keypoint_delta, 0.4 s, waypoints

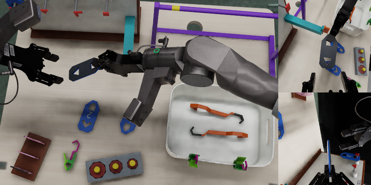R -100 770 299, -86 49 17, -46 -87 18, 5. L -198 760 284, 67 74 1, 26 -23 -94, 58. Camera 975, 0 96 28, 100 0 0

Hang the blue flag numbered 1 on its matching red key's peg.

R551492502480466498493475509 L485515473550441567512461554
